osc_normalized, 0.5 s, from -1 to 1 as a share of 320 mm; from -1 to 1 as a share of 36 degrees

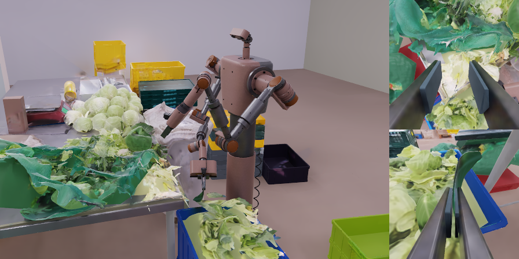R 351 256 -82, 29 82 -49, 94 -33 1, 2. L 579 366 290, 48 -34 -81, -59 -81 -1, 31. Camera 942 1740 825, -32 -88 -34, -94 34 0

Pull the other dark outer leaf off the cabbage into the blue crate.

[-0.018, 0.009, -0.104, -0.018, -0.010, 0.003, 1.00, 0.000, 0.000, 0.000, 0.000, 0.000, 0.000, 0.21]
